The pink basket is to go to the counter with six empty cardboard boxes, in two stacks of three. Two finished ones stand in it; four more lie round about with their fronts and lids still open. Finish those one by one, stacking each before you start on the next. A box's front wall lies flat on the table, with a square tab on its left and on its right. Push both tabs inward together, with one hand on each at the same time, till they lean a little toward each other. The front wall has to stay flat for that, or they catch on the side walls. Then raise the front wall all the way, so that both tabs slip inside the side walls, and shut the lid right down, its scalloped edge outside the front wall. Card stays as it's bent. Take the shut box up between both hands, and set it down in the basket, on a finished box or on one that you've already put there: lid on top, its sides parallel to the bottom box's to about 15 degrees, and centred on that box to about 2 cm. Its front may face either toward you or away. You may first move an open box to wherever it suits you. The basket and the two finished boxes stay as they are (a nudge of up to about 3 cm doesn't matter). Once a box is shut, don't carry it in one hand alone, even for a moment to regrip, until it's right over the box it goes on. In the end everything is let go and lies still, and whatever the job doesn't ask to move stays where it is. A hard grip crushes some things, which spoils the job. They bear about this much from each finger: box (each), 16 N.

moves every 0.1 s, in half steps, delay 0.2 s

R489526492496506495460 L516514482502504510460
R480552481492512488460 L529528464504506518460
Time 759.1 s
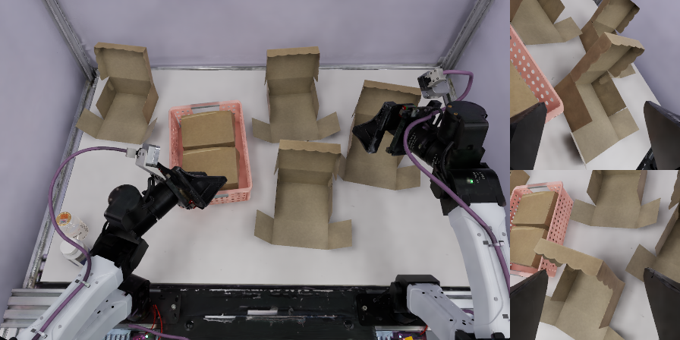C560 R558665370457532584588536531088 L474687354566502575557434452087

R473574471490518483470 L541540447507510528460
R482574471491526480500 L539548446506508532460
R495572476492534479500 L530552455506504537462
R507552488497534484500 L514546473506498531478
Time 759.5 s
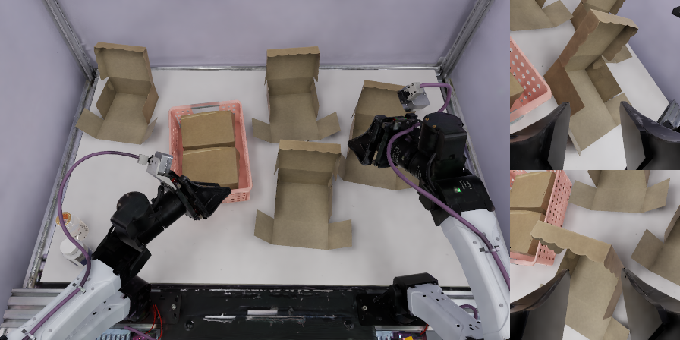C560 R552674365458539582589532531047 L480690347571505570557438446036

R511554486497534484500 L510546475506496532500
R512556483499536483500 L511544473509498533500
R504564476500536480500 L519546460510502535500
R505548482501530484500 L512536470509502529500
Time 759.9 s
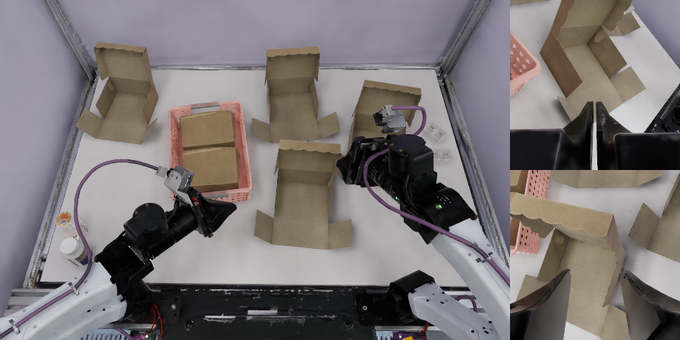C560 R548685360469546583594524522046 L485696339574515566562448442002

R511546486504534485500 L508536474509498529500
R513548485504538485500 L509538472510498531500
R508560479503538483500 L515540462509500533500
R505546482505532487500 L514532469509500529500
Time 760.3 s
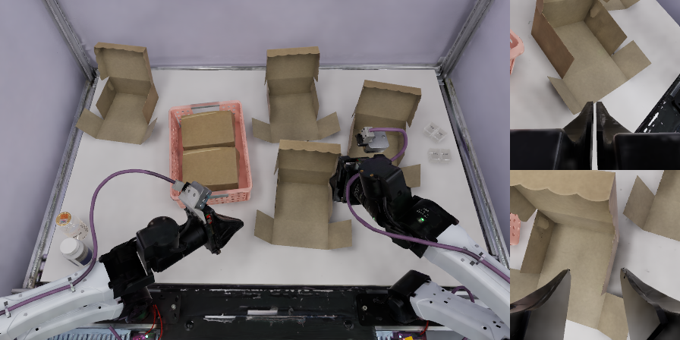C560 R545696354481551584598515513046 L489702331575523562565459436002

R515544495505534487500 L507522481509496524500
R521538503506532488500 L505506487510494517500
R518534505506530488500 L508496485510496513500
R513528505506524490500 L511488486509498509500
